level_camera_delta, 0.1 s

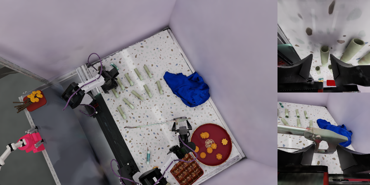R 278 1261 21, -10 11 99, 96 -25 12, 72. L -204 1413 249, -4 100 -3, 84 5 53, 58. Camera 1434, 0 99 16, 100 0 0

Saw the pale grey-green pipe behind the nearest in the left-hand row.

R500500500500500500459 L514463515502501498501
